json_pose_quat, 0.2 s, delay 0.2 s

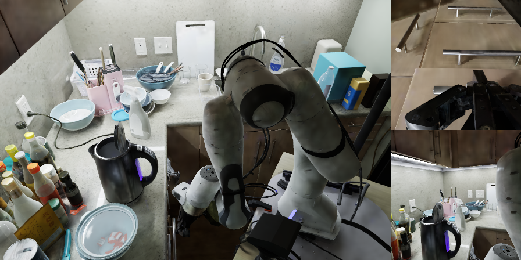R 365 265 68, 28 19 -94, -58 81 -1, 0. Camera 51 690 984, 39 -68 -62, -87 -49 0
{"arm": {"position": [0.365, 0.265, 0.068], "rotation": [0.166, -0.302, 0.937, 0.047], "gripper": 0.000}}

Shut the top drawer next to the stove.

{"arm": {"position": [0.404, 0.298, 0.060], "rotation": [0.195, -0.295, 0.933, 0.063]}}
